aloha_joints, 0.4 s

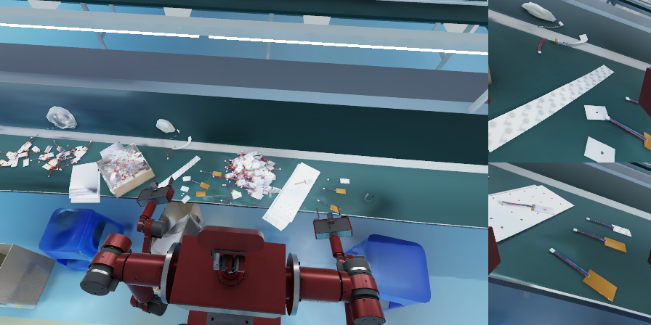R joints 74 -67 -80 -127 18 42 -8, 390 -422 121, 94 0 -35, 10 -95 29, 92. L joints -69 -97 106 -141 20 52 -23, 476 413 129, 94 -1 -34, 10 -95 28, 92. Camera -136 -41 1335, 53 3 -84, 8 -100 1
[-1.208, -1.693, 1.848, -2.454, 0.349, 0.903, -0.404, 1.00, 1.289, -1.162, -1.396, -2.217, 0.306, 0.738, -0.142, 1.00]

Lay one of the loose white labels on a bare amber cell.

[-1.274, -1.686, 1.883, -2.446, 0.317, 1.026, -0.397, 1.00, 1.289, -1.162, -1.396, -2.219, 0.308, 0.738, -0.142, 1.00]
